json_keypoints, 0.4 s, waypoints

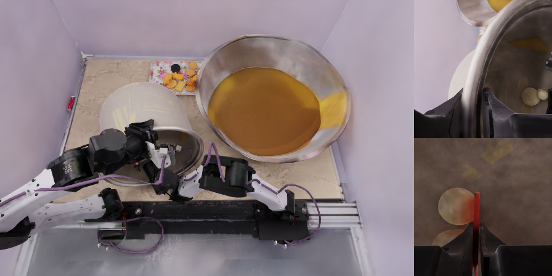R 193 244 164, 84 51 16, 10 14 -99, 5. L 186 136 324, 70 -62 -36, -53 -12 -84, 19. Camera -172 10 965, 45 -4 -89, -1 -100 4
{"right": {"points": [91.7, 182.9, 145.4, 191.8, 242.5, 176.8, 194.2, 246.2, 151.7]}, "left": {"points": [101.4, 209.8, 366.2, 175.6, 133.7, 307.3, 196.0, 138.1, 339.9]}}

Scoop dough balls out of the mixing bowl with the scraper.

{"right": {"points": [107.3, 177.9, 138.3, 215.1, 228.8, 155.5, 215.4, 230.9, 135.6]}, "left": {"points": [101.4, 209.7, 366.2, 180.6, 134.7, 315.2, 191.1, 137.0, 332.0]}}
